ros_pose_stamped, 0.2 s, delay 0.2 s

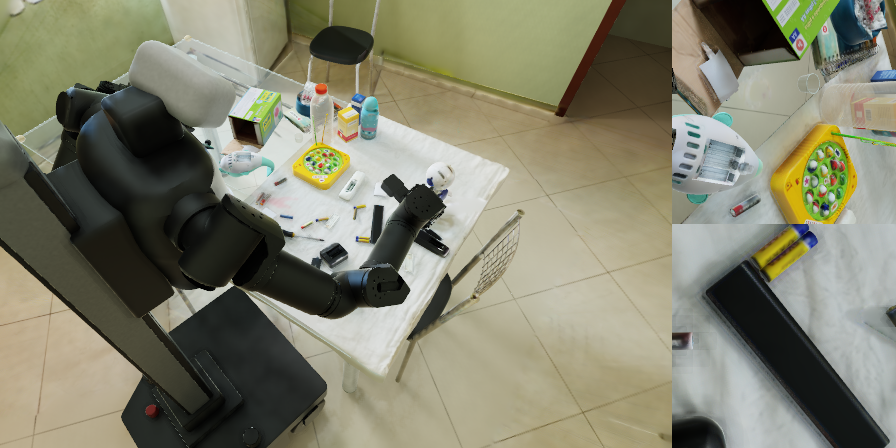R 519 -214 27, 1 28 -96, 100 0 1, 9. L 260 453 209, 74 -31 -60, -37 -93 2, 18. Camera -128 -625 1090, 42 44 -80, 73 -68 1
right_pose: {position: {x: 0.5195, y: -0.2139, z: 0.0267}, orientation: {x: -0.699, y: -0.701, z: -0.103, w: 0.098}}
right_gripper: {position: 0.0087}
left_pose: {position: {x: 0.2603, y: 0.4530, z: 0.2093}, orientation: {x: 0.879, y: -0.166, z: 0.438, w: 0.091}}
left_gripper: {position: 0.0183}

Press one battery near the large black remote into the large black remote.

right_pose: {position: {x: 0.5187, y: -0.2171, z: 0.0264}, orientation: {x: -0.589, y: -0.796, z: -0.086, w: 0.112}}
right_gripper: {position: 0.0000}
left_gripper: {position: 0.0182}
